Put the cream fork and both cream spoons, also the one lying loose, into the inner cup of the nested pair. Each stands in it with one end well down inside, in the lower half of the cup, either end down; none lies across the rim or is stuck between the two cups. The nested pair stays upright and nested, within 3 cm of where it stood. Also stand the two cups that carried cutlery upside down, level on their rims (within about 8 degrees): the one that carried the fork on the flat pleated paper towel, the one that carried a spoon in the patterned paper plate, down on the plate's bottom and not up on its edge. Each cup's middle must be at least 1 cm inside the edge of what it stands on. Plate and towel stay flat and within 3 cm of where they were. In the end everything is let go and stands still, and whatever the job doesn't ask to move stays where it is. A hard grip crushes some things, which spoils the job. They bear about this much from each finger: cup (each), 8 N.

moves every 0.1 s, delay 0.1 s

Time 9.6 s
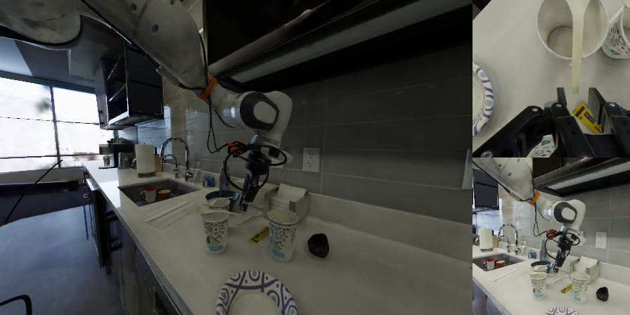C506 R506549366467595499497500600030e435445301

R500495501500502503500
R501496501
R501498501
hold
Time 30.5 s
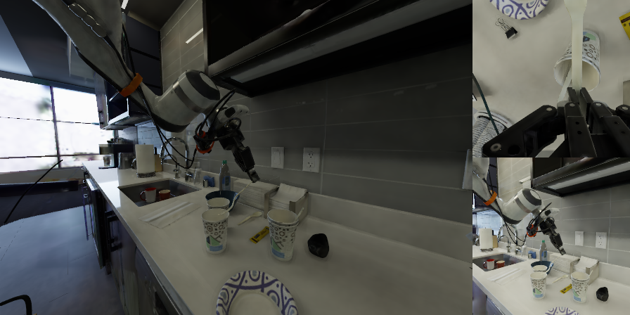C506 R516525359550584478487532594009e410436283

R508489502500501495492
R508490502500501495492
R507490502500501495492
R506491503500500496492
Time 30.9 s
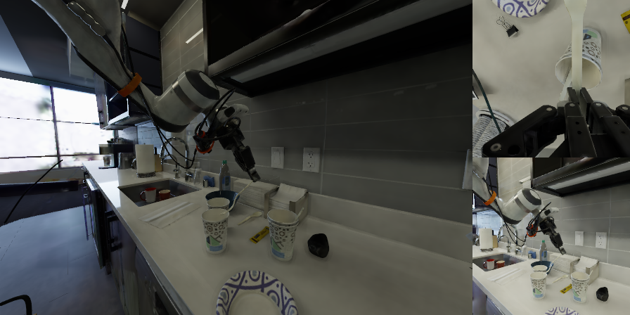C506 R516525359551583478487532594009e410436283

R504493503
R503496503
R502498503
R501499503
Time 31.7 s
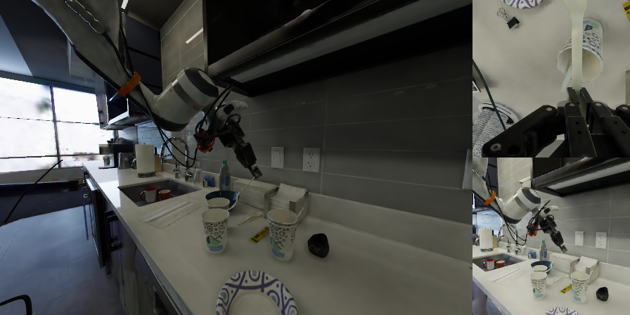C506 R517522359554581479488532594009e410436283

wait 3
R506490500502504493492
R511478499505506486492
R518472499508508480492
R521471497510508478492
R527478495512508477492
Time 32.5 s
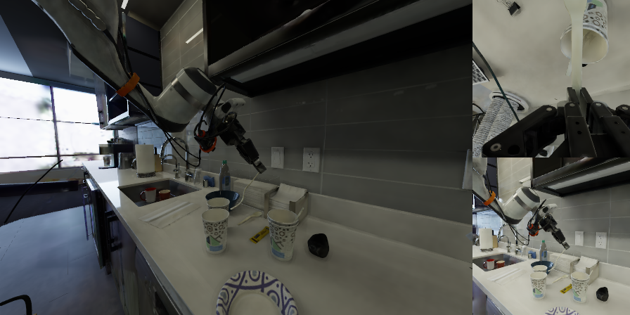C506 R522517360563574478499529596009e410436283

R531486494512508477492
R534496493513507477492
R536504494513506477492
R534515496513505480492
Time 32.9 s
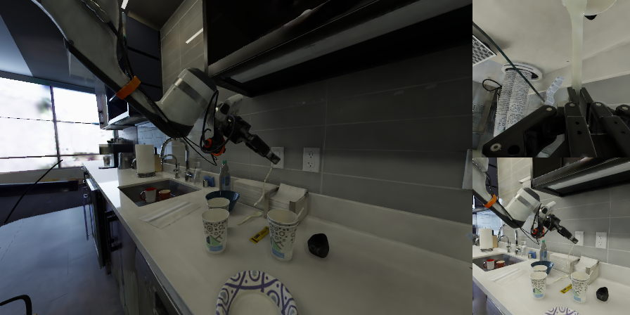C506 R531511359577561480512518598009e410436283

R532524497512504482492
R521536499509502489492
R511544500506500494492
R504548501503499498492
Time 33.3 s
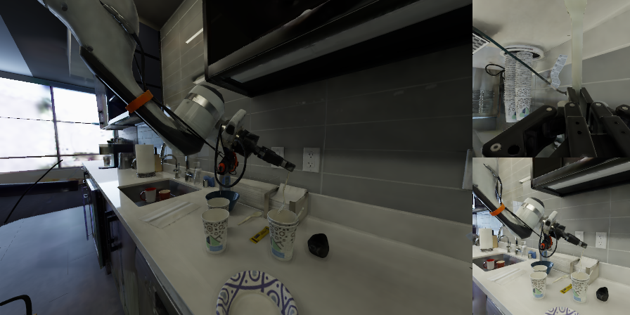C506 R542517357587545481520503598009e416437287

R500544501
R499536500
R499529499
R499523498
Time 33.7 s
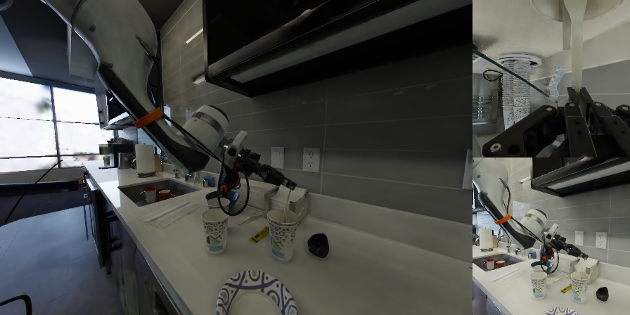C506 R543530358588544482519501598009e422439292

R498519497
R498517497
R498514496
R498512496
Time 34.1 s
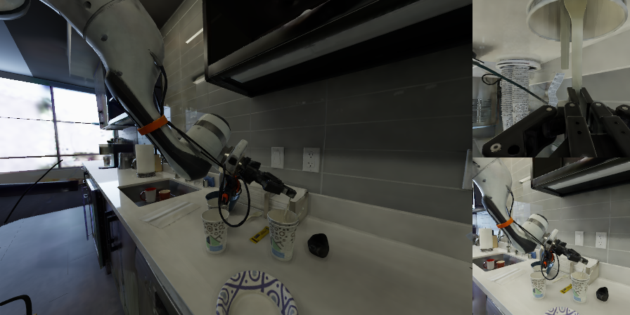C506 R543536359588545483519501598009e425440293

R498511496
R498511496
R498511495
R498508495
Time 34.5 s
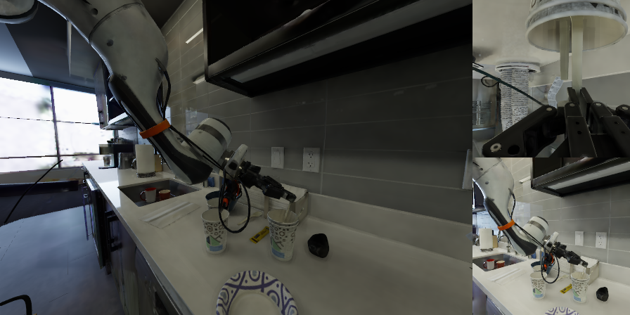C506 R543539359588545483519500598009e427441295

R498505495500500500522
R498502495500500500522
R498501495500500500521
R498500495499500500512
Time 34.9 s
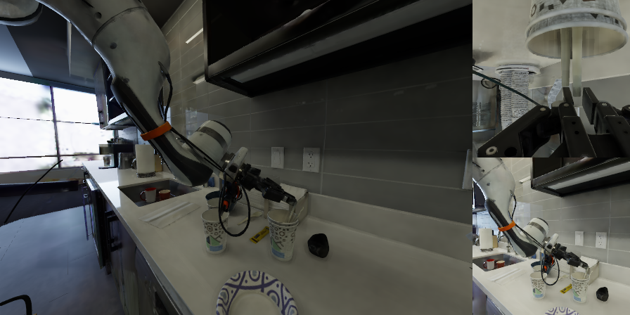C506 R543540359588545483519500598022e427441295

R498500495
R498500495
R497500496
R498499497
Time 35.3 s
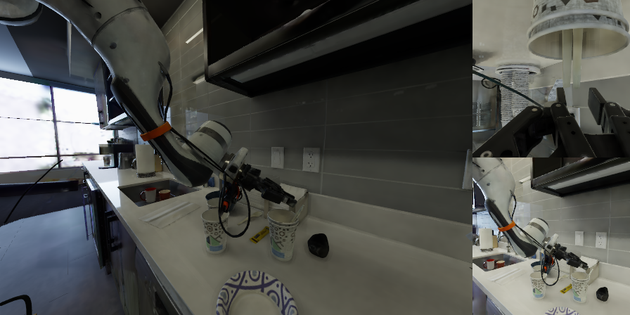C506 R543541358588545483519500598031e427441295

R498498498
R499497498
R499497498
R499497499
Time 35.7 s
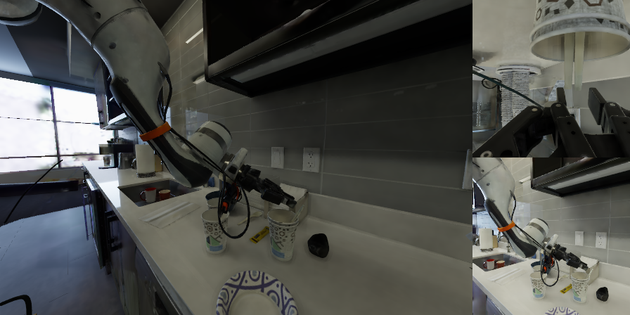C506 R543541358588545483519501598031e427441295

R499498499
hold
hold
hold
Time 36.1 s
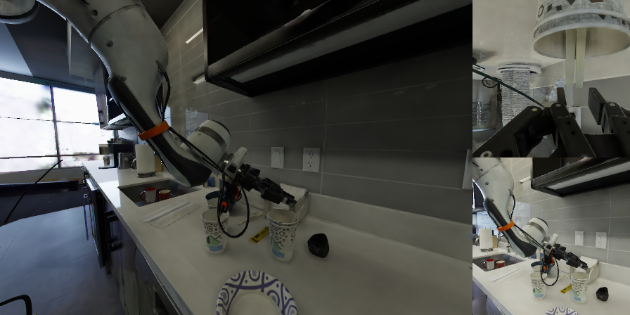C506 R543540357588545483519501598031e426441294

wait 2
R491490503
R482480505
R473477511498499504500
R466478515496498508500
R468492521494496515500
R474506526492494519500
